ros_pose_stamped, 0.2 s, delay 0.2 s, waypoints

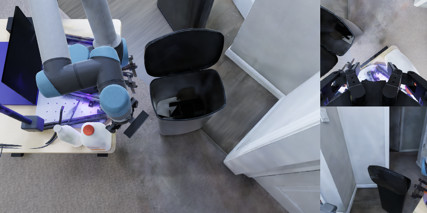R 206 -260 1006, -4 8 -100, -64 -77 -3, 60. Camera 328 -495 1929, 1 29 -96, 100 0 1
pose: {position: {x: 0.2065, y: -0.2604, z: 1.0061}, orientation: {x: -0.940, y: 0.338, z: 0.033, w: 0.030}}
gripper: {position: 0.0597}

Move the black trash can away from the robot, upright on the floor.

pose: {position: {x: 0.2794, y: -0.2469, z: 0.9959}, orientation: {x: -0.964, y: 0.263, z: 0.021, w: 0.025}}
gripper: {position: 0.0545}
